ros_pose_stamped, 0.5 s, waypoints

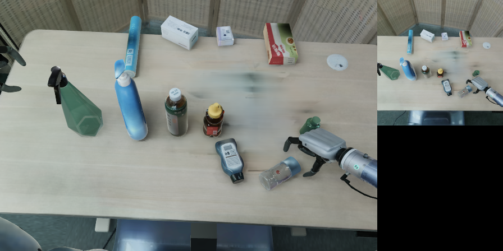R 332 -264 53, -38 59 -71, 84 55 0, 77, tips -47 76 126, -59 142 132, -60 81 85, -71 68 75, -75 71 47. L 430 472 258, 17 -68 -71, 99 10 14, 60, tips -10 83 127, 3 135 140, 8 93 80, 28 73 79, 50 83 86. Camera 13 23 848, 46 3 -89, 7 -100 0
right_pose: {position: {x: 0.3315, y: -0.2640, z: 0.0528}, orientation: {x: -0.439, y: -0.814, z: -0.182, w: 0.334}}
right_gripper: {position: 0.0770}
right_thumb: {thumb_x: -0.0470, thumb_y: 0.0765, thumb_z: 0.1256}
right_index: {index_x: -0.0593, index_y: 0.1421, index_z: 0.1324}
right_middle: {middle_x: -0.0598, middle_y: 0.0809, middle_z: 0.0848}
right_ring: {ring_x: -0.0706, ring_y: 0.0682, ring_z: 0.0754}
right_little: {little_x: -0.0747, little_y: 0.0712, little_z: 0.0466}
left_pose: {position: {x: 0.4302, y: 0.4722, z: 0.2582}, orientation: {x: 0.638, y: 0.671, z: -0.202, w: 0.320}}
left_gripper: {position: 0.0595}
left_thumb: {thumb_x: -0.0100, thumb_y: 0.0829, thumb_z: 0.1274}
left_index: {index_x: 0.0029, index_y: 0.1348, index_z: 0.1397}
left_middle: {middle_x: 0.0078, middle_y: 0.0931, middle_z: 0.0797}
left_ring: {ring_x: 0.0277, ring_y: 0.0730, ring_z: 0.0791}
left_little: {little_x: 0.0495, little_y: 0.0833, little_z: 0.0857}

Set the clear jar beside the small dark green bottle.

right_pose: {position: {x: 0.3241, y: -0.2536, z: 0.0276}, orientation: {x: -0.434, y: -0.816, z: -0.180, w: 0.337}}
right_gripper: {position: 0.0839}
right_thumb: {thumb_x: -0.0468, thumb_y: 0.0770, thumb_z: 0.1253}
right_index: {index_x: -0.0594, index_y: 0.1415, index_z: 0.1324}
left_pose: {position: {x: 0.4303, y: 0.4722, z: 0.2584}, orientation: {x: 0.637, y: 0.671, z: -0.203, w: 0.321}}
left_gripper: {position: 0.0643}
left_thumb: {thumb_x: -0.0100, thumb_y: 0.0832, thumb_z: 0.1271}
left_index: {index_x: 0.0030, index_y: 0.1342, index_z: 0.1396}
left_middle: {middle_x: 0.0077, middle_y: 0.0931, middle_z: 0.0796}
